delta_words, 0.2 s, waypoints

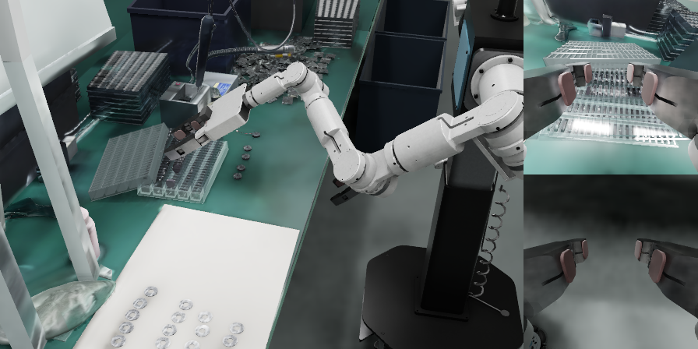R 298 1583 2097, -73 67 14, 19 0 98, 101. L -263 1059 1637, -79 60 14, 13 -5 99, 81. Base. Camera 1165, 0 58 81, 100 0 0

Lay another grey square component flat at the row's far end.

R right 0 tipaway 0 L right 8 down 8 near 11 tipnear 1 cw 1 tipleft 4 open 1
